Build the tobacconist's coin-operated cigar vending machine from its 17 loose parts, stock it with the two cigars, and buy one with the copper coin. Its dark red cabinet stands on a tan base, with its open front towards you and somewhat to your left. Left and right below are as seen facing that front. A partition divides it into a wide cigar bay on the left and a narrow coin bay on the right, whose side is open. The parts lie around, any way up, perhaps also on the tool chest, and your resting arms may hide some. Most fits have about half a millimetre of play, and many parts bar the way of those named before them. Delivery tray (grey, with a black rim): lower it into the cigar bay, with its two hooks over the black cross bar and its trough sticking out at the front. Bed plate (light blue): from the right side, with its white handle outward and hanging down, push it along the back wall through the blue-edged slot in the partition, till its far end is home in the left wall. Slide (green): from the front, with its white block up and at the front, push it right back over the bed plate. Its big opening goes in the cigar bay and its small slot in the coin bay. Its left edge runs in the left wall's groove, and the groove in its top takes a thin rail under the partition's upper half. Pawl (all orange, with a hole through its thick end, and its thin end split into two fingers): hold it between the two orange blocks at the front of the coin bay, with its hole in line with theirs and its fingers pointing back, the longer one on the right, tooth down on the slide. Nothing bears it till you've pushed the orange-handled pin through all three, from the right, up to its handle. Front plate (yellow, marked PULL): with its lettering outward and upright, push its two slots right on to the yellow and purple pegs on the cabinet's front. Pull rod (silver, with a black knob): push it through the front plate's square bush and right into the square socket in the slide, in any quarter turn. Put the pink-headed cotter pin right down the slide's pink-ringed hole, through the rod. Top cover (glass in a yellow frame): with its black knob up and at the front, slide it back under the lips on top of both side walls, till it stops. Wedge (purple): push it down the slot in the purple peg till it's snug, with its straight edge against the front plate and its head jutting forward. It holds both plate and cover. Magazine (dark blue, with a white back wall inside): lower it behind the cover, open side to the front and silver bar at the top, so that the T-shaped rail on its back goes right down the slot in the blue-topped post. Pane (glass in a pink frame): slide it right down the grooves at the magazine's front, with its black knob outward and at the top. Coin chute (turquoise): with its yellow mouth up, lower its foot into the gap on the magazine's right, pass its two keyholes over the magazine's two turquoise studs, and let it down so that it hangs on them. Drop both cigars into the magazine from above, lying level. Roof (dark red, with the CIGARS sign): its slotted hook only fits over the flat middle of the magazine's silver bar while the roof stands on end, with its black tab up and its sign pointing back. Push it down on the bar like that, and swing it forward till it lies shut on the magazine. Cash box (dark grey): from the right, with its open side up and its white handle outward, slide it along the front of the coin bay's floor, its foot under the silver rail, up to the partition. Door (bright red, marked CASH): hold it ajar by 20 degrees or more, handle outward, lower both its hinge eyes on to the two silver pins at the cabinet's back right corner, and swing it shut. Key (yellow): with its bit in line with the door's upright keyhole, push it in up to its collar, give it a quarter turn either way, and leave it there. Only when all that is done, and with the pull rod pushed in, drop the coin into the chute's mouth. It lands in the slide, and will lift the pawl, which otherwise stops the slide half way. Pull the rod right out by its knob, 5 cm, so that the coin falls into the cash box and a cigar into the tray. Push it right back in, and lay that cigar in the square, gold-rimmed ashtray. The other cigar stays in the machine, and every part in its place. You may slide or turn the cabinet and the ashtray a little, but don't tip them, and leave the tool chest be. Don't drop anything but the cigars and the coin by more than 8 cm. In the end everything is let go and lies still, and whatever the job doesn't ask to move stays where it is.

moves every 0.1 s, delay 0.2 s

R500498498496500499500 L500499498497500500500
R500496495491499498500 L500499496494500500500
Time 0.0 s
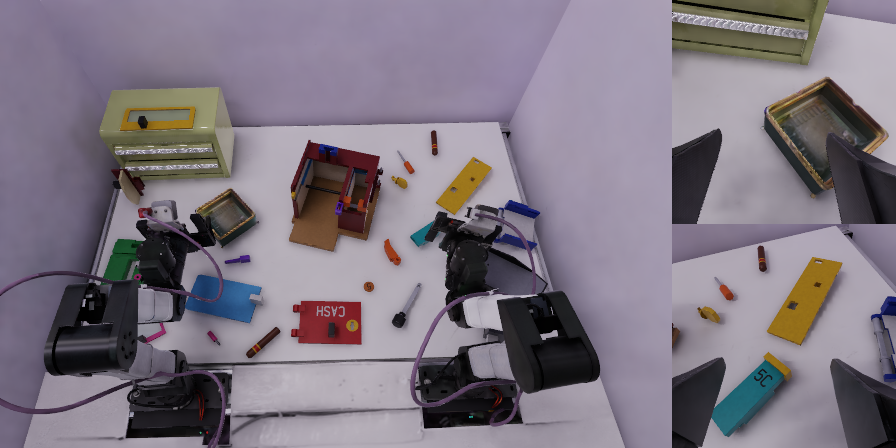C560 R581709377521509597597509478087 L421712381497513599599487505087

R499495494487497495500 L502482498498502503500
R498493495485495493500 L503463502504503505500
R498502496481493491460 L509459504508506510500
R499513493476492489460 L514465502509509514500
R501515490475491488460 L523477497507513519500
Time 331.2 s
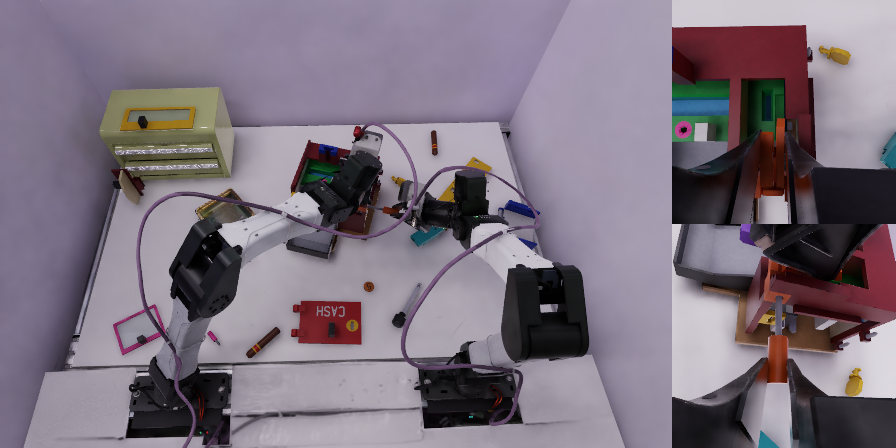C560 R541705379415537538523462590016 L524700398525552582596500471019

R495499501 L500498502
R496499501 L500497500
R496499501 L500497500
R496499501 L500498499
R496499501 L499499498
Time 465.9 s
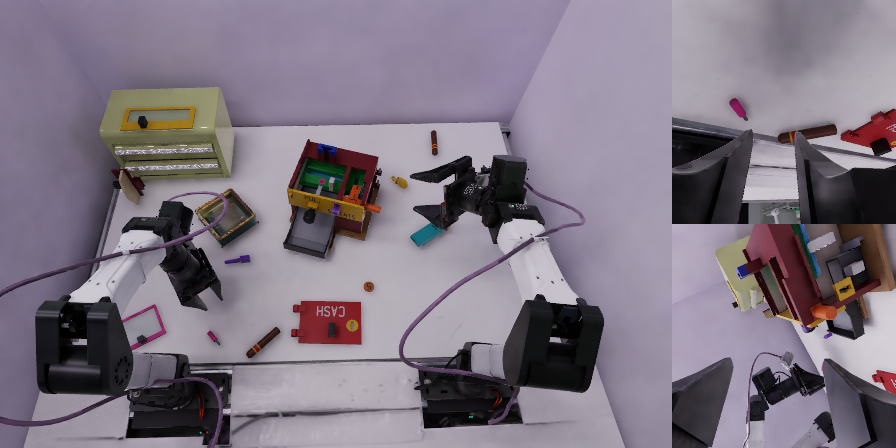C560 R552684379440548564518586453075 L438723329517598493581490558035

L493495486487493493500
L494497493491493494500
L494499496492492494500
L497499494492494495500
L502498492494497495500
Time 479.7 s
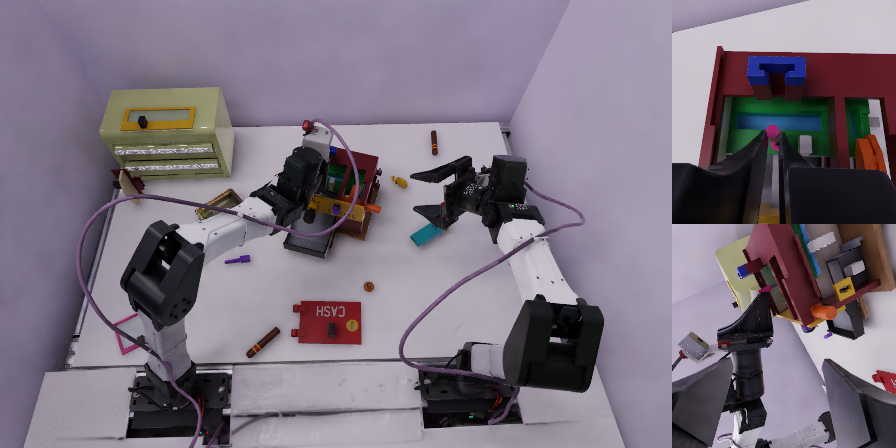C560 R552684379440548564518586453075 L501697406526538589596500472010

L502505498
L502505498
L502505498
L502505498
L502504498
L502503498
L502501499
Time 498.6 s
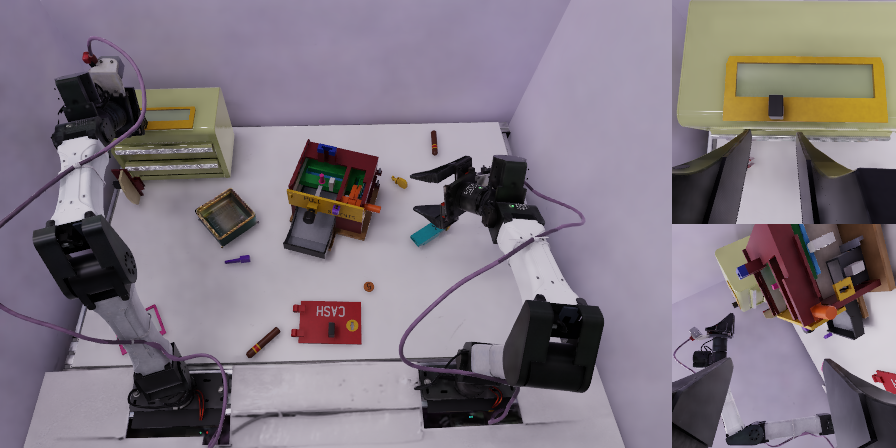C560 R552684379440548564518586453075 L392677426497550586600499504037

hold
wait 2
L502505508
L503510513
L503512516500500500500
L504513517
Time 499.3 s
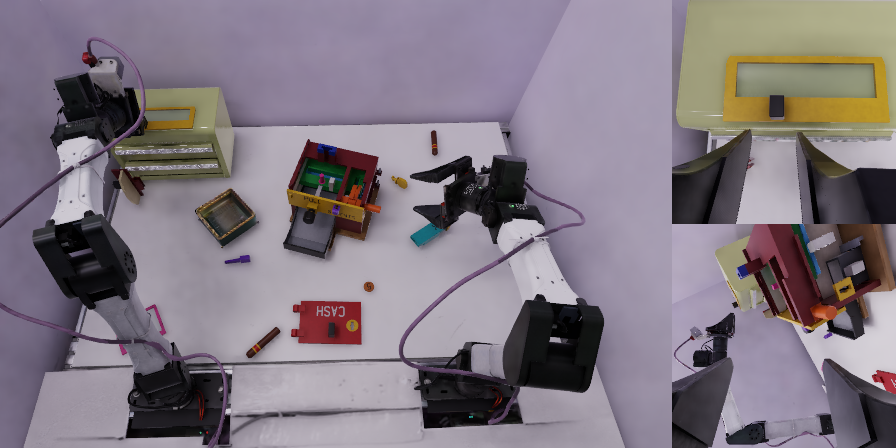C560 R552684379440548564518586453075 L392678427498551586600499503037

L503508515
L504503513
L505501512
L505501512
L506502512
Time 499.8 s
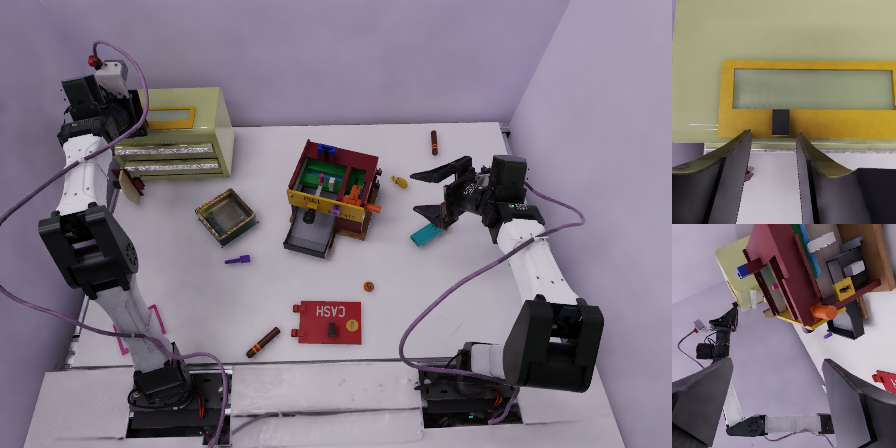C560 R552684379440548564518586453075 L391684431498552585600499503037

L506502511
L506502510
L506499508
L506497507
L506497505
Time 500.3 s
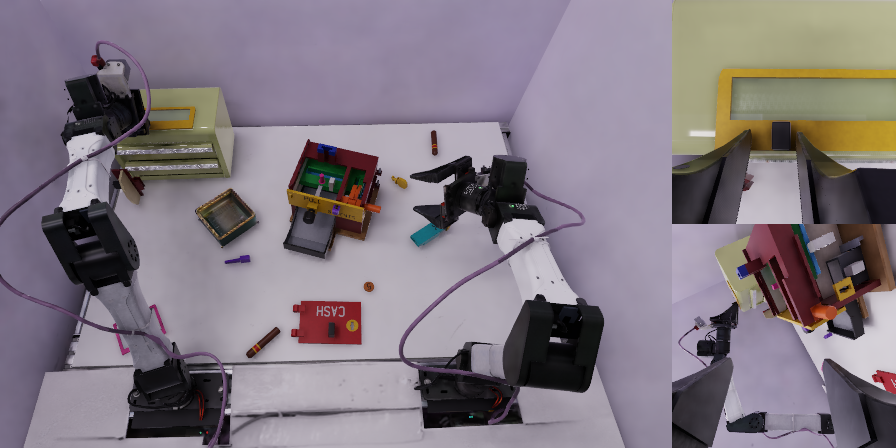C560 R552684379440548564518586453075 L391685433498552585600499503037

L506497504
L506498504
L506498504
L506499504
L503499502
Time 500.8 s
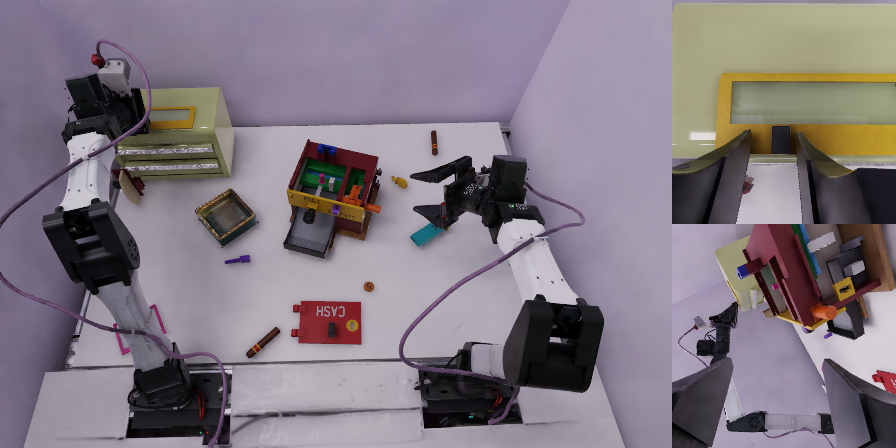C560 R552684379440548564518586453075 L391685434498551586600499503037

hold
L498501500
L498501499
L499501499
L499502499
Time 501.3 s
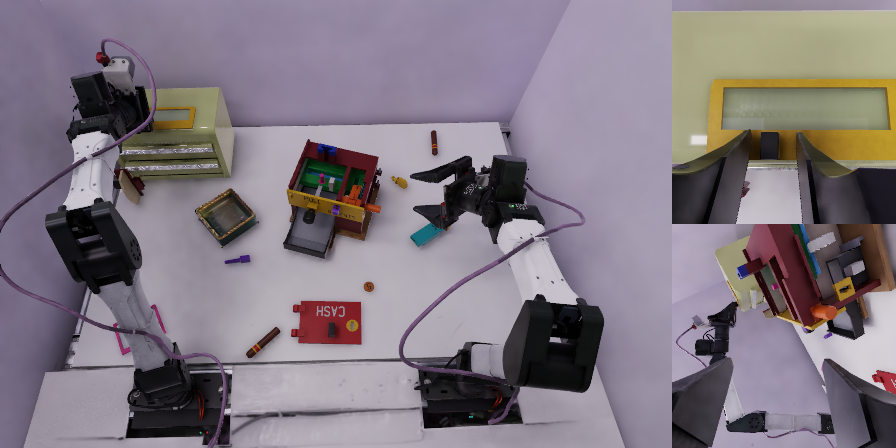C560 R552684379440548564518586453075 L393684435498550586600500503037

L499502499
hold
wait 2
L501501499499500500463
L500502499499500500463
L500501499499500500474
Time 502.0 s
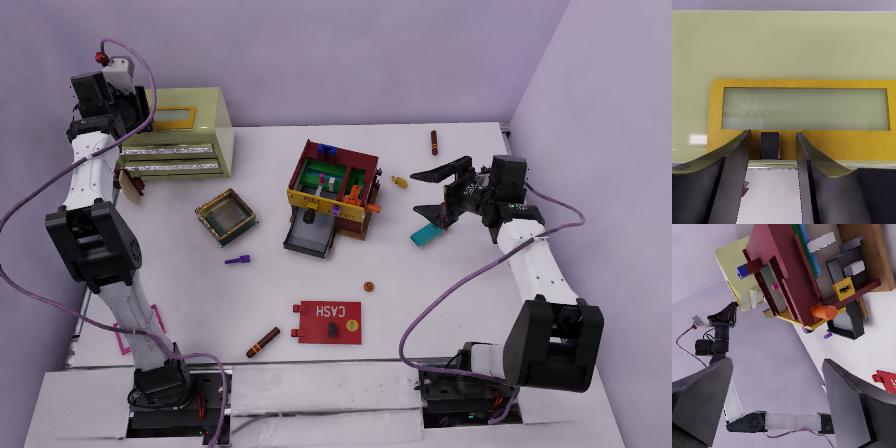C560 R552684379440548564518586453075 L393684435498550586600499503026

L500501499499500500487
L501501499499500500487
L501501499499500500487
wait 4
L500499498
L501496497498500500490
L501494496497500499490
L501491497
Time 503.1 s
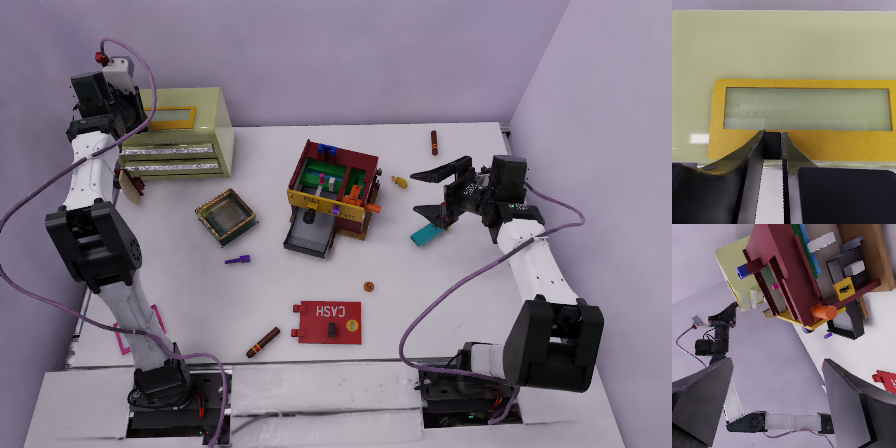C560 R552684379440548564518586453075 L393684435497551586600499504013

L500488498
L500485499
L502479501502500501490
L502474502504500501490
L508472501505500501490
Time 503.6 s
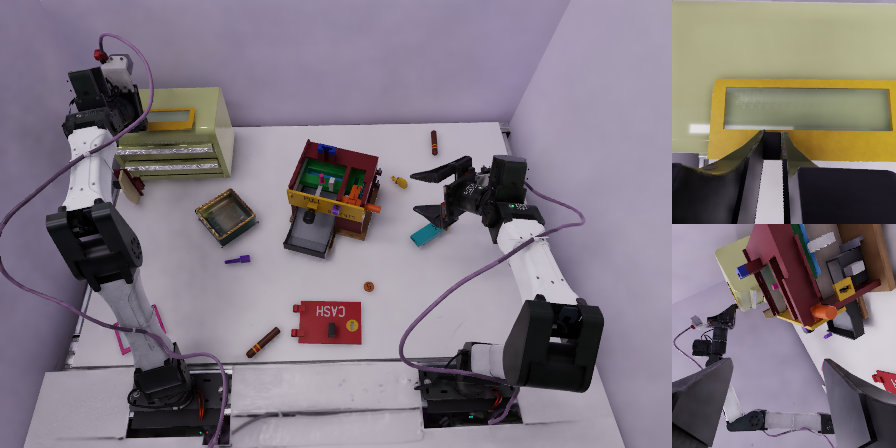C560 R552684379440548564518586453075 L393682433497555583600498504013

L512473498506500501490
L523474493506500501490
L532469489506501501490
L540462483507501501490
L544451481510502502490
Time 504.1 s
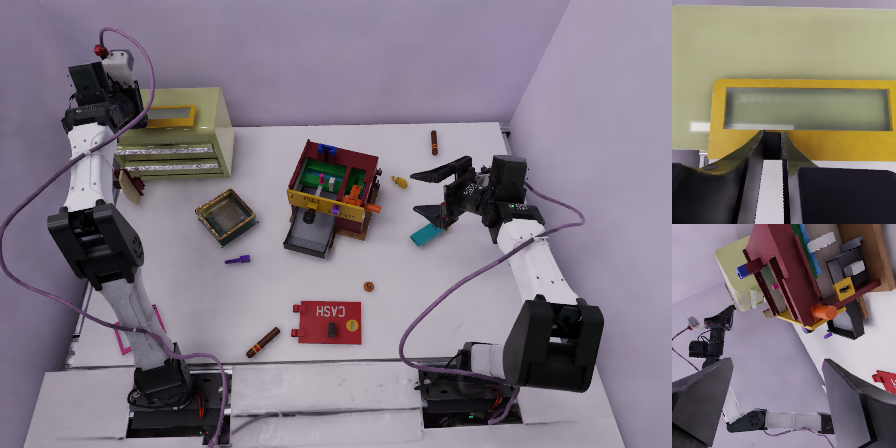C560 R552684379440548564518586453075 L397683432497558582600499504013

L538450481511501501490
L538456480511501501490
L537464481510501501490
L539472481509501501490
L542473481509501500490
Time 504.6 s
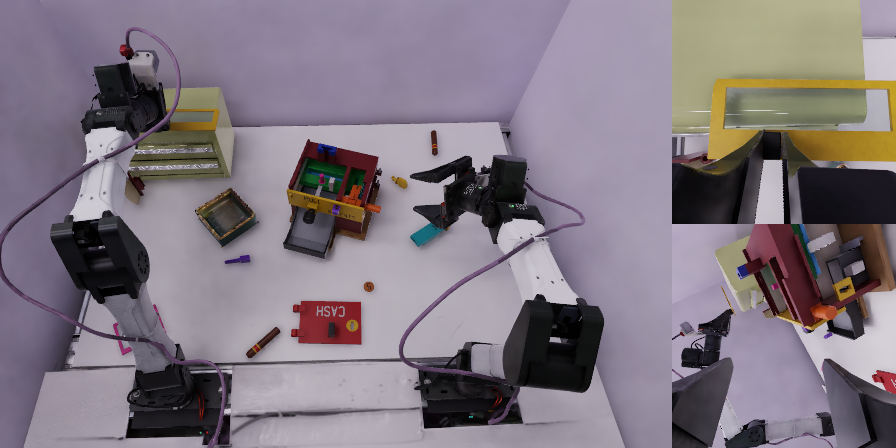C560 R552684379440548564518586453075 L413676425500557582600499500013

L543471482510501500490
L542469481511501500490
L527469488511500500490
L527471487511500499490
L528474486511500499490
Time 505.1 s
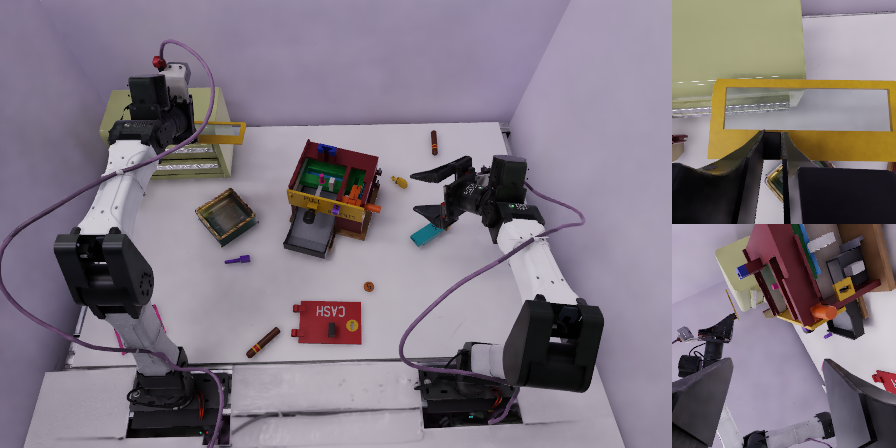C560 R552684379440548564518586453075 L430677417504558581600500495013

L535479481510500499490
L529476486510501499490
L531473487511501498490
L528474486512500497490
L533480481511500497490
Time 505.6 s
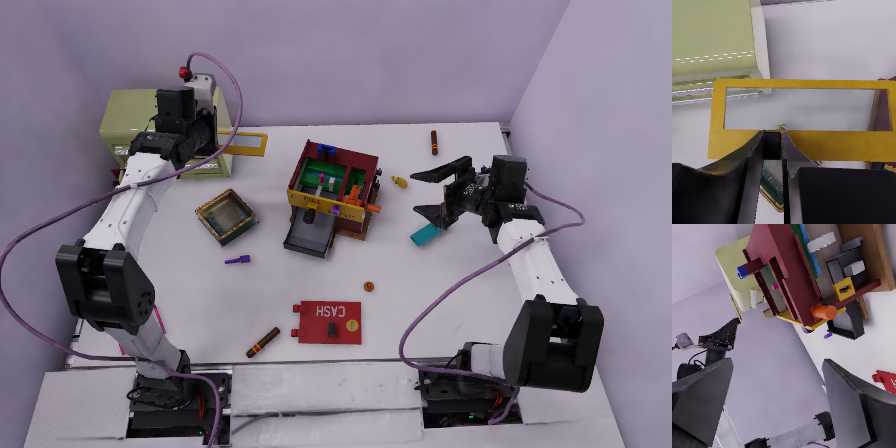C560 R552684379440548564518586453075 L442677411507558581600501491013

L527479485510500498490
L530477485511501497490
L528478486512500497490
L532483480511500496490
L526480485510500496490
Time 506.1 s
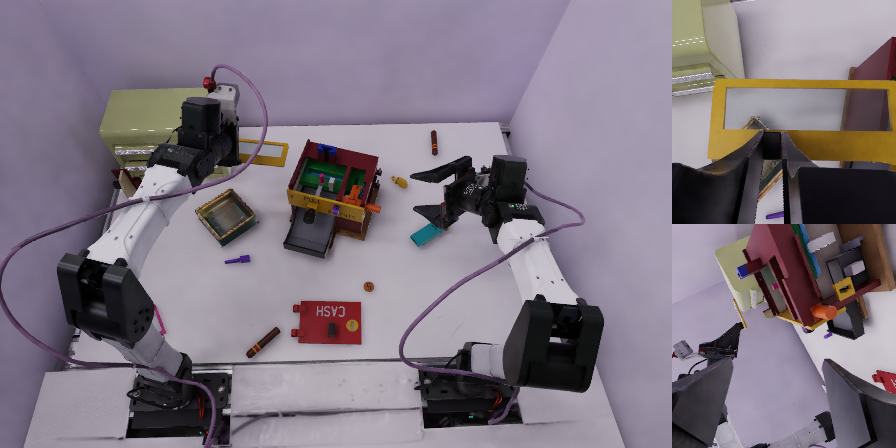C560 R552684379440548564518586453075 L453679404509557582599501489013

L529479485511501495490
L527481486511500495490
L531485480511500496490
L527483484510501496490
L528484485510501495490
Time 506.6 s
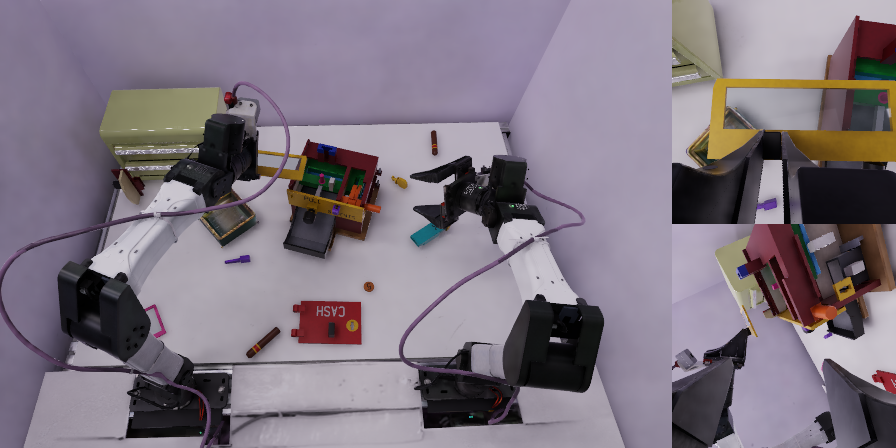C560 R552684379440548564518586453075 L464681397512556582599501485013

L526485486510501494490
L528489482510501494490
L534493478509503495490
L536493478509503494490
L525489486509501494490
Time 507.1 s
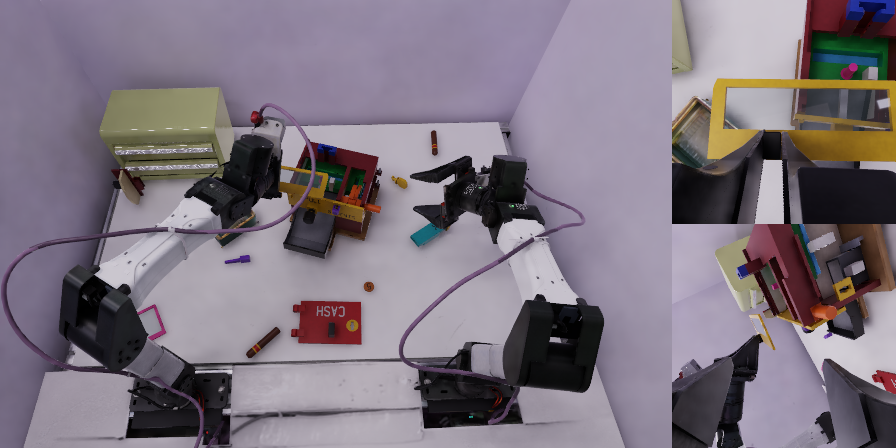C560 R552684379440548564518586453075 L478685388518555581597502477013

L521490489509500494490
L519490491509499494490
L514488494509499494490
L514489494508499494490
L512489496507499494490
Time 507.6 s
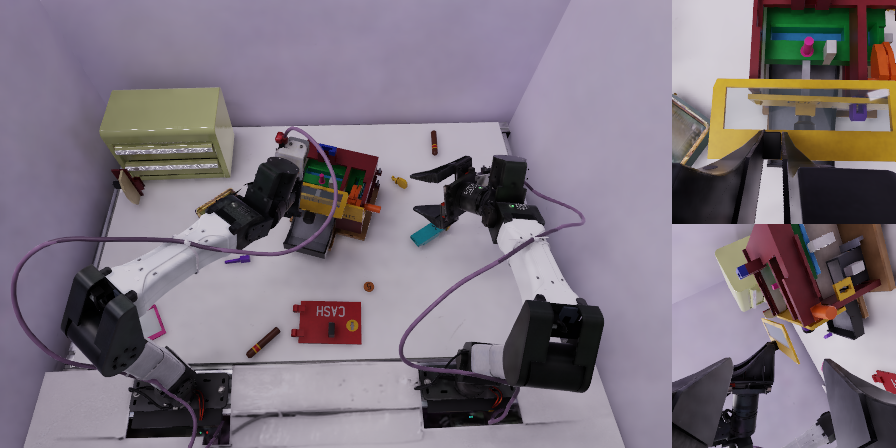C560 R552684379440548564518586453075 L488690381522555581596502472013

L512490496507499494490
L514491496507500494490
L512494498507500494490
L508496501507499495490
L505495503506498495490
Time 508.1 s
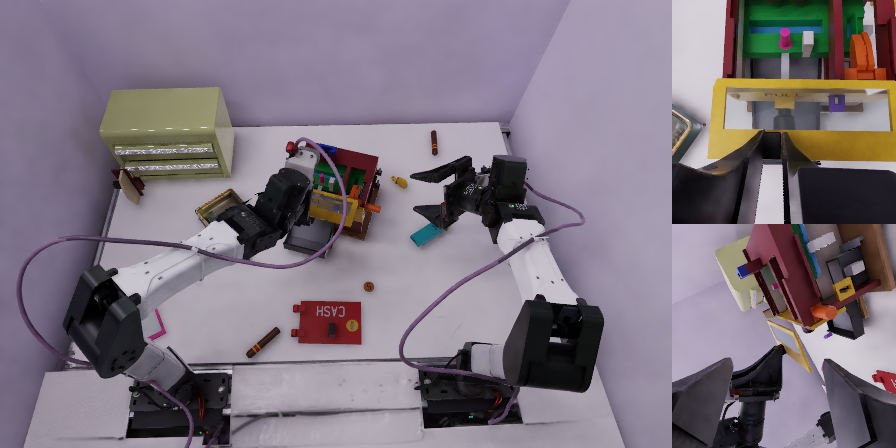C560 R552684379440548564518586453075 L492691378524553581596501471013

L502495504505498496490
L501496504505498496490
L500500503504498497490
L499503503503498497490
L499500503504498497490
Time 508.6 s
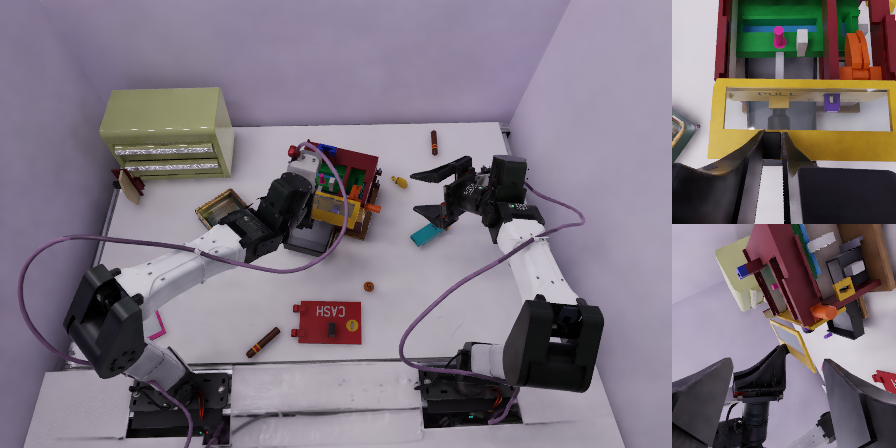C560 R552684379440548564518586453075 L493693378525552581595501470014

L500497504504498497490
L501495504504498497490
L501493505504498496490
L501493505504498496490
L501493505504498496490
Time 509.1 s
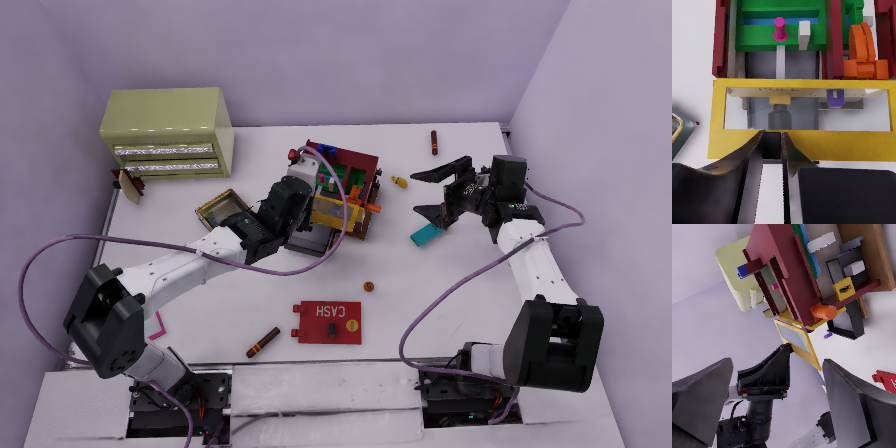C560 R552684379440548564518586453075 L492695377525553581595501470014

L501494504504498497490
L500496503503498498490
L500496502
L499497501
L500498500
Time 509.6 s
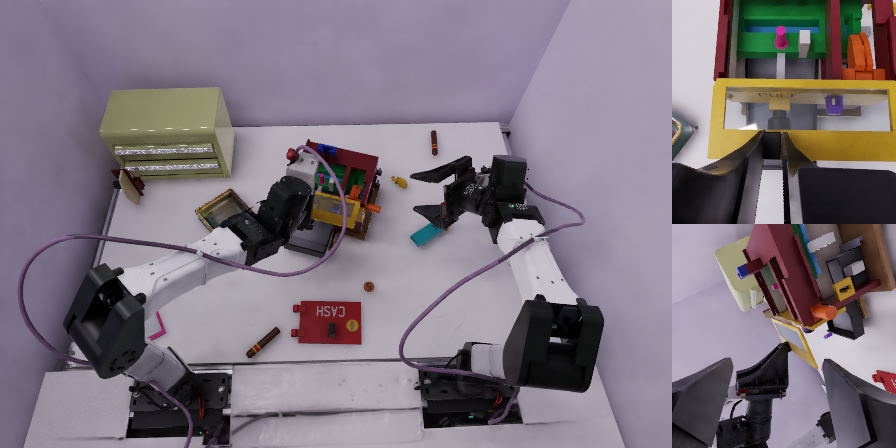C560 R552684379440548564518586453075 L492694379524550583596500472013

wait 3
L501501498
L502503497500501500490
L503504497
L503505498499502501490
L504503499
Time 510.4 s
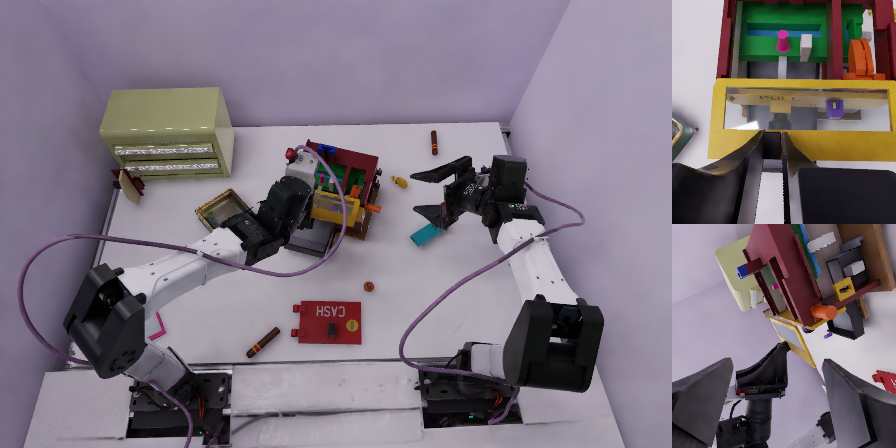C560 R552684379440548564518586453075 L492694379524550583596500473013

L504503500
L505504499
L505506499
L504507500
L503508501499501501490
L503507502
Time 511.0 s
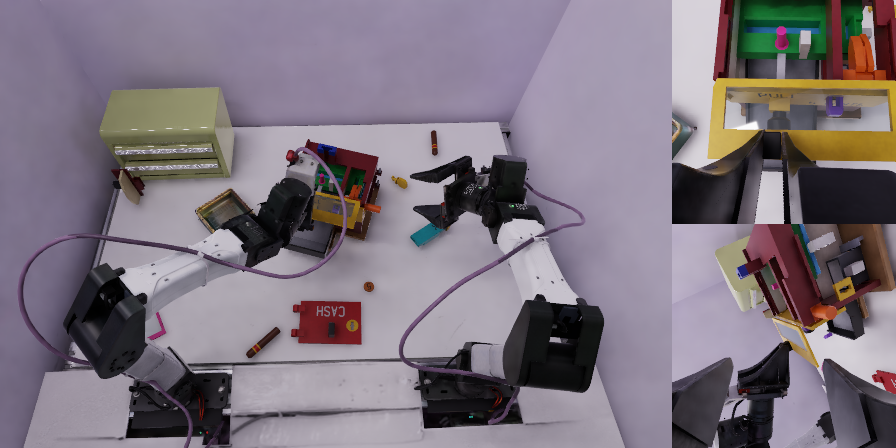C560 R552684379440548564518586453075 L493695378524549584596500472013

L503507502
L503507502
L503506502
L503505501
L502505501
